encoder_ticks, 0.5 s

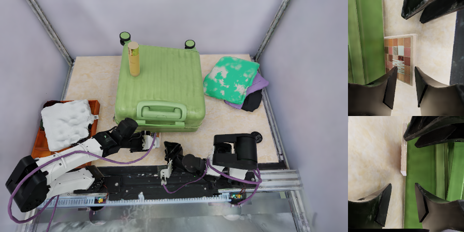R joints 79 100 9 74 21 -62, 149 -3 55, 51 81 -30, 47 2 88, 46. L joints -47 62 30 -18 16 43, 170 92 74, 21 -64 -74, -96 -1 -26, 32. Camera -150 -17 956, 46 -3 -89, -3 -100 1
2948,3187,2145,2886,2286,1343,46,1514,2755,2390,1841,2230,2535,32

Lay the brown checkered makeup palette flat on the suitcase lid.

2948,3187,2145,2886,2286,1343,46,1509,2757,2391,1850,2224,2529,31
